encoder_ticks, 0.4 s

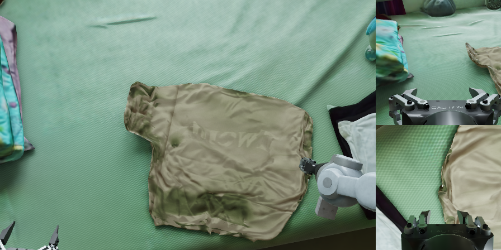R joints -12 27 -75 92 -61 -9 -36, 375 -396 45, 39 -15 -91, 42 91 3, 54. L joints 118 -47 -41 -115 -36 0 2, 303 331 206, 80 -20 -56, -24 -97 -1, 101. Camera 124 6 1188, 35 -6 -94, -16 -99 0
1908,2354,1192,3097,1356,1940,1636,54,3390,1517,1578,742,1638,2044,2069,101

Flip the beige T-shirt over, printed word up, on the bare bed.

1906,2371,1193,3070,1362,1948,1650,55,3390,1517,1578,742,1638,2044,2069,101
